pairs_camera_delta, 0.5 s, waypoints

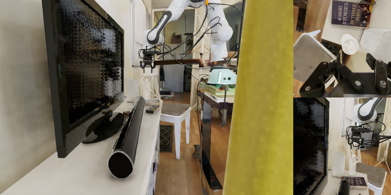R 11 -222 1354, 0 98 19, -98 3 -19, 64. Camera 319, 0 -98 -21

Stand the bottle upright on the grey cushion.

position x=-6 y=+64 z=+15 rotation rx=+0.9 ry=+1.8 rz=+0.3 grip=+1
